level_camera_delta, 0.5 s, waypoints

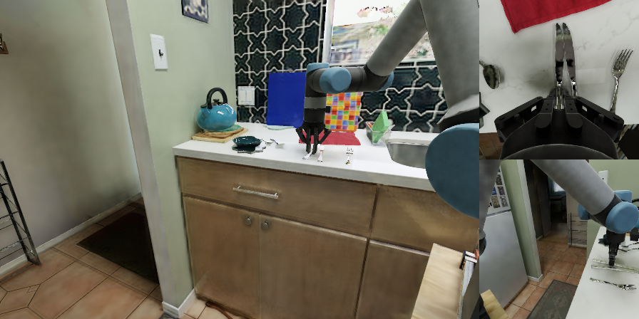R 268 263 856, 0 100 0, 86 0 -51, 12. Camera 285, -1 33 94, 100 3 0

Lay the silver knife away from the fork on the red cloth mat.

R522457518500500500488
